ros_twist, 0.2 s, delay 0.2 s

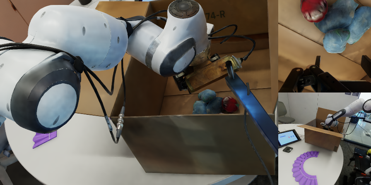R 695 -196 72, 17 17 -97, -61 79 3, 74. Camera -4 -561 871, 56 48 -67, 31 -88 -36

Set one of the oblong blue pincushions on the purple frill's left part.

twist: {linear: {x: 0.001, y: 0.000, z: 0.003}, angular: {x: 0.00, y: 0.00, z: 0.00}}
gripper: {position: 0.074}
